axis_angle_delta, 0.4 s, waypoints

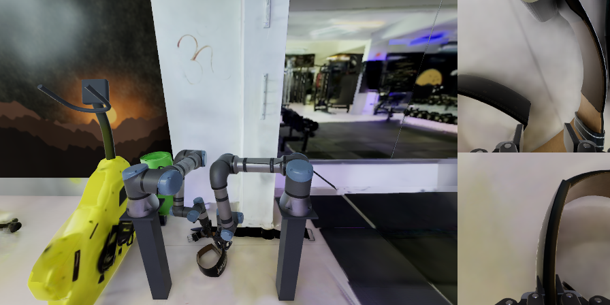R 193 -1 112, -29 -4 -96, 24 96 -11, 13. L 346 128 123, -9 -20 -97, 93 -36 -1, 44. Camera -740 -78 1212, 94 2 -34, 2 -100 -2

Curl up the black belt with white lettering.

right position: 0.0 0.0 0.0; gripper: 0.0
left position: 2.7 1.7 0.5; rotation: 0.42 -0.06 0.91 11.8; gripper: 4.6
